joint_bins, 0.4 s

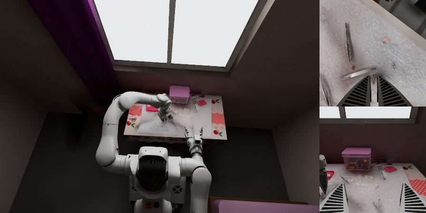R joints -128 3 9 -163 5 -17 5, 333 -267 169, 92 -2 -39, -2 -100 1, 119. L joints -56 1 134 -87 -34 12 -49, 450 -46 23, 0 0 -100, -57 82 0, 14. Camera -126 -44 1389, 46 3 -89, 4 -100 -1

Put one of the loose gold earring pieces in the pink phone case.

128 128 128 128 128 128 128 252 130 127 129 130 129 128 129 32
